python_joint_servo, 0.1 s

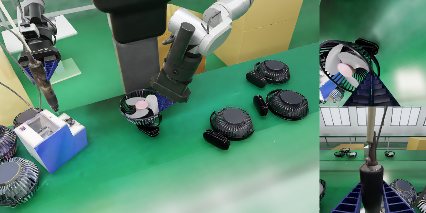R joints 65 -33 -14 -141 -24 -16 -76, 254 -370 278, 100 0 -8, 0 -100 2, 37. L joints -78 29 -62 -74 90 78 -105, 367 -48 141, -20 -28 -94, 65 68 -34, 4. Camera 933 -214 700, -70 20 -68, 33 94 -6
right.servo_j([1.141, -0.574, -0.245, -2.458, -0.427, -0.283, -1.335])
right.gripper.move(0.037)
left.servo_j([-1.356, 0.501, -1.078, -1.286, 1.569, 1.362, -1.838])
left.gripper.move(0.004)

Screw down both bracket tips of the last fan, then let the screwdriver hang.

right.servo_j([1.135, -0.573, -0.241, -2.451, -0.425, -0.284, -1.337])
right.gripper.move(0.000)
left.servo_j([-1.349, 0.504, -1.087, -1.279, 1.556, 1.356, -1.836])
left.gripper.move(0.000)
